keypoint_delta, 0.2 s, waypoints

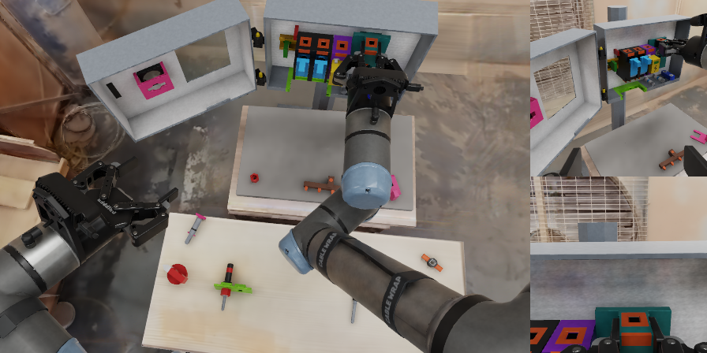R 186 600 487, 14 11 98, 99 0 -14, 27. L -192 555 212, 56 41 72, 79 -1 -61, 87. Camera 1769, -3 94 35, 100 3 0

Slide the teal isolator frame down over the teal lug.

R500499498527499496473499504 L500500500504500497496500503
